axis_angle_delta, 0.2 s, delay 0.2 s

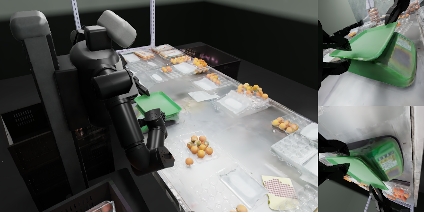R 343 54 118, 47 70 -54, -2 61 79, 21. L 384 318 114, 47 -69 -55, -3 61 -79, 22. Camera -179 -940 919, 39 75 -54, 89 -46 0

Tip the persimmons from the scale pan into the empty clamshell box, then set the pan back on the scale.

right position: -1.9 -3.1 2.7; rotation: -0.54 -0.83 0.16 0.4; gripper: 4.6
left position: -1.9 3.1 2.9; rotation: 0.59 -0.55 0.59 0.6; gripper: 4.6
